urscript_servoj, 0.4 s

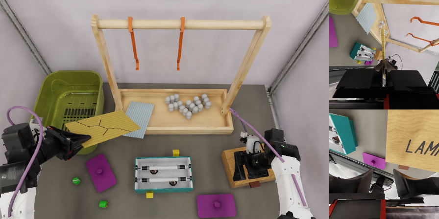R joints -12 85 70 -71 -21 -22, 239 -310 141, 12 34 -93, 20 -93 -31, 67. L joints 13 69 86 -59 37 -63, 299 245 360, 71 -45 -54, 47 -27 84, 4. Camera 4 -2 1050, 50 0 -86, 1 -100 1
servoj([-0.2173, 1.4813, 1.2185, -1.2389, -0.3583, -0.3886]) # right
rq_move(60) # right
servoj([0.2277, 1.1966, 1.4981, -1.0257, 0.6462, -1.0932]) # left
rq_move(244) # left

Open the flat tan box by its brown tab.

servoj([-0.3045, 1.3825, 1.1384, -1.1761, -0.1336, -0.5036]) # right
rq_move(58) # right
servoj([0.2589, 1.3335, 1.7218, -1.1723, 0.4046, -1.1180]) # left
rq_move(255) # left
